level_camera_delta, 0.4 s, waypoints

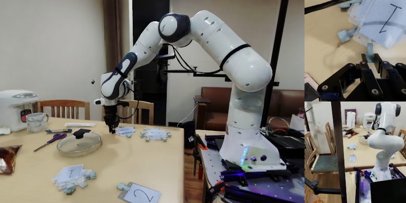R -239 389 867, 1 100 0, 76 -1 -66, 21. Camera 417, 0 23 97, 100 -1 0

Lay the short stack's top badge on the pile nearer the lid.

R500471490500505500559
